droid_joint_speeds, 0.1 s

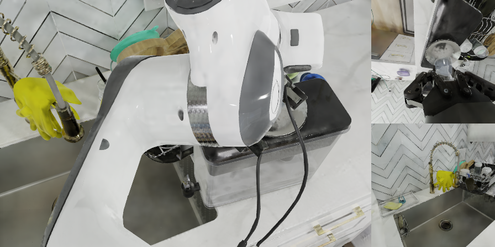R joints 54 2 -45 -94 -20 124 43, 690 54 355, 50 -22 -84, 45 89 4, 45. Camera 259 7 832, 51 27 -82, 46 -89 -1

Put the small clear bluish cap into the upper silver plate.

[0.00, 0.00, 0.01, -0.15, -0.05, 0.14, 0.05, 0.93]
